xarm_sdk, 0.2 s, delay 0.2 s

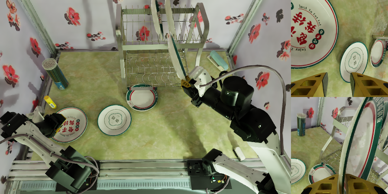R 207 -143 421, 75 61 -25, 66 -68 32, 6. L 167 358 168, 57 -31 -76, 51 -59 62, 29. Camera -171 0 951, 51 -1 -86, -1 -100 1
right.set_servo_cartesian([206.6, -143.4, 421.1, 128.5, -66.2, 92.9])
right.set_gripper_position(58)
left.set_servo_cartesian([166.8, 358.1, 168.2, 140.7, -10.2, 49.1])
left.set_gripper_position(266)

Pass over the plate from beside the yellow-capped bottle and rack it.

right.set_servo_cartesian([217.3, -163.7, 486.7, 164.9, -77.5, 56.2])
right.set_gripper_position(0)
left.set_servo_cartesian([131.7, 392.5, 130.3, 136.6, -4.8, 56.6])
left.set_gripper_position(276)
